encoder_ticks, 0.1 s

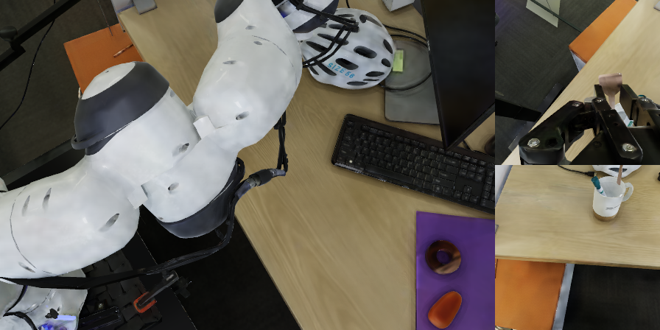R joints -29 57 54 -86 -11 104 78, 574 232 272, -46 43 -78, 81 57 -16, 24. Camera 235 -329 1167, 21 30 -93, 82 -57 0
1714,2694,2665,1066,1925,3232,2940,24

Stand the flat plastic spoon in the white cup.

1762,2730,2651,1165,1929,3159,2971,0
